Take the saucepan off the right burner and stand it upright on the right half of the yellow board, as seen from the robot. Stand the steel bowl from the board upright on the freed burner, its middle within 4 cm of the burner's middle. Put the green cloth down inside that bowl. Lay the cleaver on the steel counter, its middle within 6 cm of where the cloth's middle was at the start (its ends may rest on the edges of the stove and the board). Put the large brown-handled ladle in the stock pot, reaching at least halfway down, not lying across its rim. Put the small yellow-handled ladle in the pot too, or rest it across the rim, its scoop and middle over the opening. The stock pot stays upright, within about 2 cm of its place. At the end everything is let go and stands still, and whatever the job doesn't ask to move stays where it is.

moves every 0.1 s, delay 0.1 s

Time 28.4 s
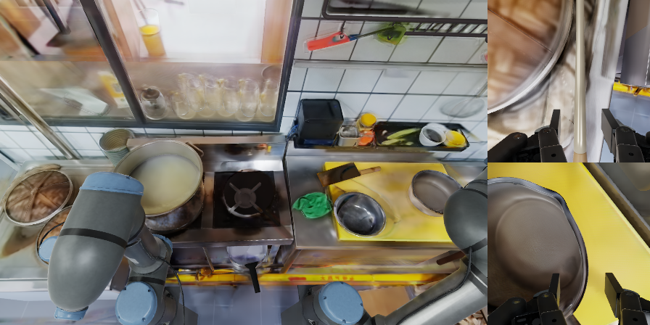C556 R741741366477595519573530439045 L356775319495598520598500520040

L501511503
L501512503
L501515503
L501515503
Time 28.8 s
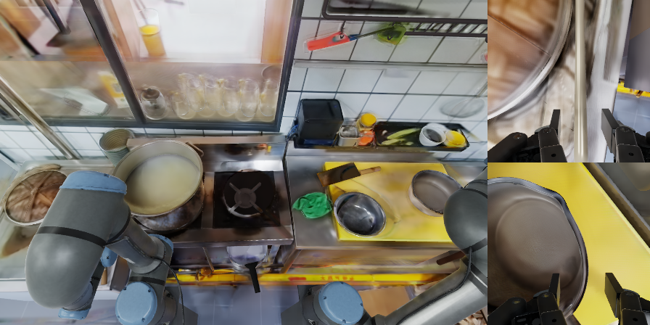C556 R741741366477595519573530439045 L356780320495598520598501519040

L500515503
L501514503
L501508501500501499460
L501503500500501500460
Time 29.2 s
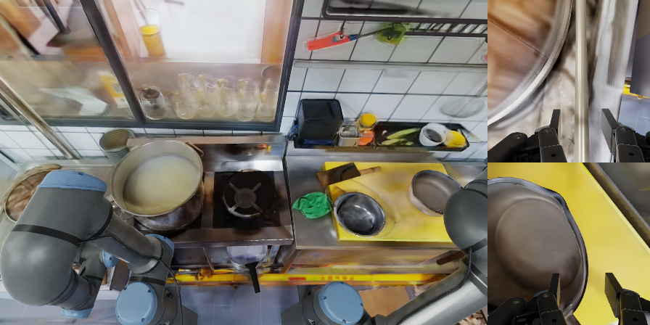C556 R741741366477595519573530439045 L356785321495598520598501519040

L500500500500501500461
L499499500500500501476
L501500500500500500481
L501500500500500500481
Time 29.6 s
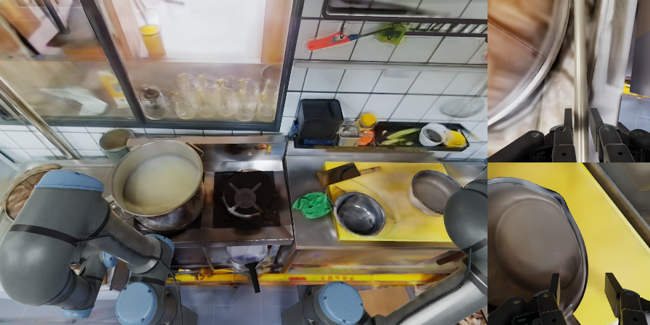C556 R741741366477595519573530439045 L356785321496598521598500519019

L500500500500500500481
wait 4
L500481500
L500462500
L498441500
L499437500
L498432500
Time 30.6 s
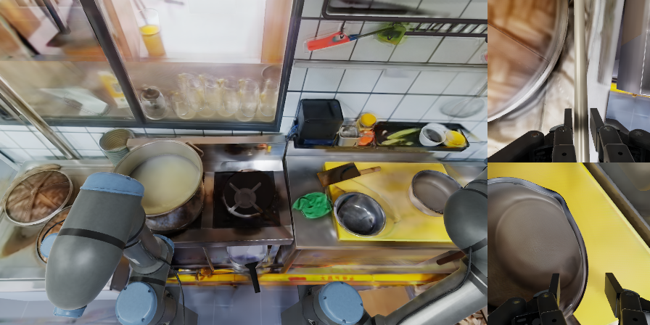C556 R741741366477595519573530439045 L357772321496598521598500519019

L499432500
L498432500
L499433500
L499433500
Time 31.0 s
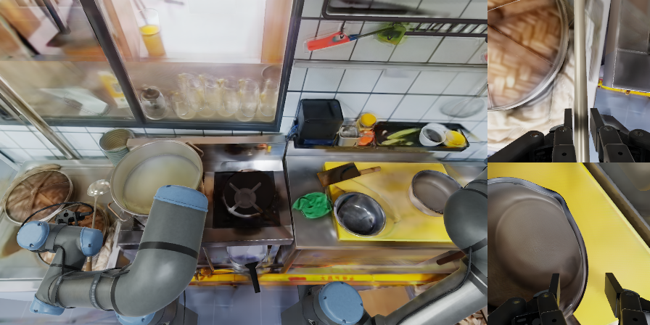C556 R741741366477595519573530439045 L357747321496598521598500519019

L499433500
L499433500
L499433500
L505434502
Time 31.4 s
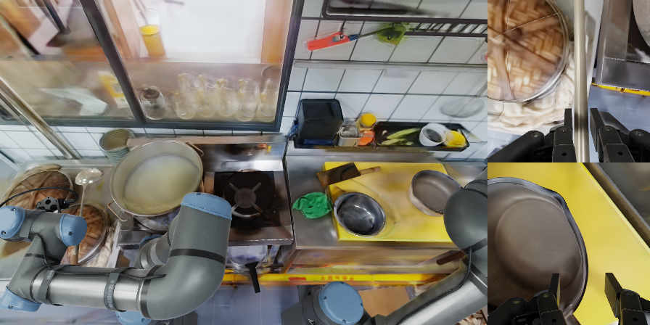C556 R741741366477595519573530439045 L357724321496598521598500519019

L511435504499501501490
L525441509494508501490
L535447511490514502490
L546455515487519502490
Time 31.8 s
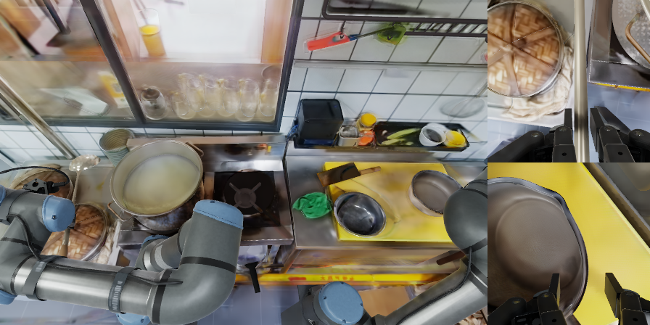C556 R741741366477595519573530439045 L362701323496599517599501513019

L549461515487518503490
L545468515488516503490
L538473513490513502490
L520485508495507501490
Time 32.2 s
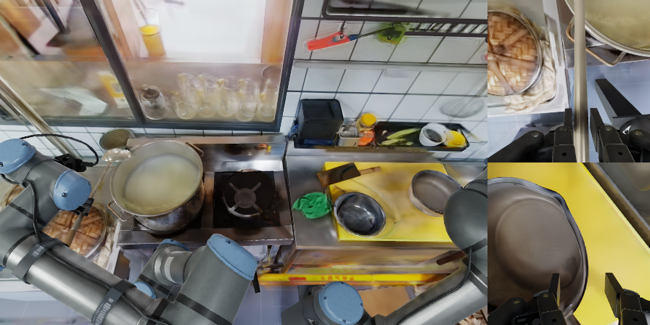C556 R741741366477595519573530439045 L379688328496600502599505491019

L508493504498503500490
hold
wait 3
L500504504499502500490
L502515513496506500490
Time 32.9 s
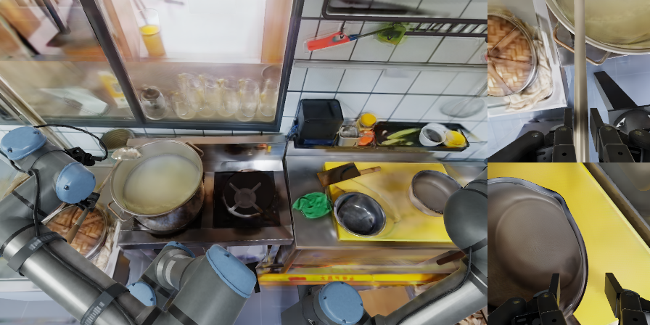C556 R741741366477595519573530439045 L383685330495600499599504486019

L507530526492511500490
L515546537488516500490
L524555543485519501490
L532560543485520502490
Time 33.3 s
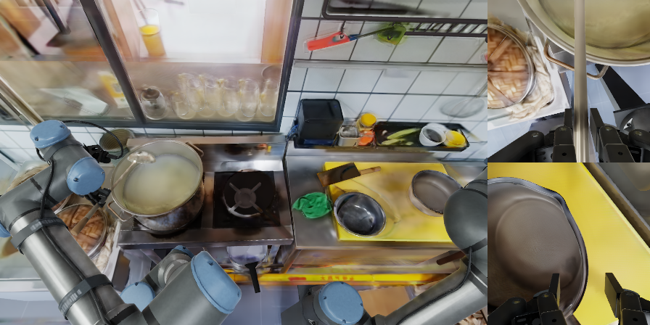C556 R741741366477595519573530439045 L386696340494599489596502472019

L537557539486519504490
L535549530489516504490
L526533518493511504490
L512516507497505502490
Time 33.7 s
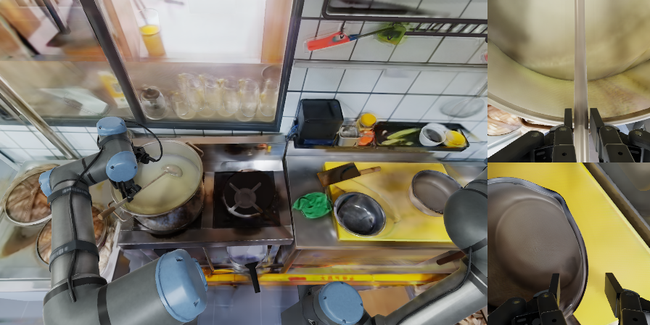C556 R741741366477595519573530439045 L398715353486596476587500451019

L503504501
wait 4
L502506502
L503511505
L504513506
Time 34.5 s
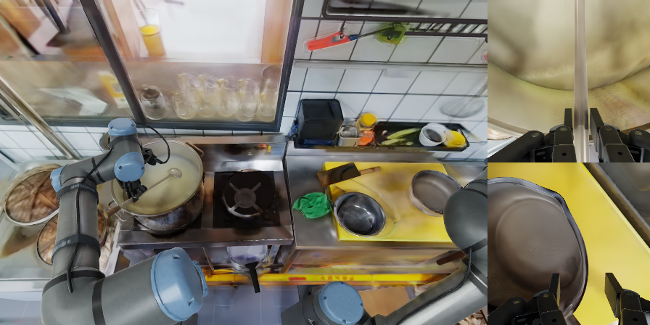C556 R741741366477595519573530439045 L400718354484595475586500448018

L504513506
L505514506499500499490
L504511504
L503508501
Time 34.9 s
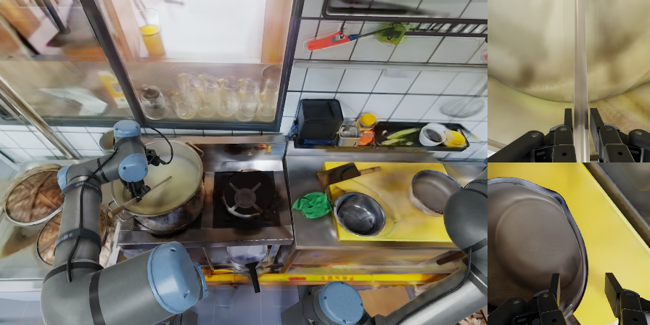C556 R741741366477595519573530439045 L401723357485595474586500449018

L501505500
L501505500500500500532
L501503500500500500532
L501502499500500500532
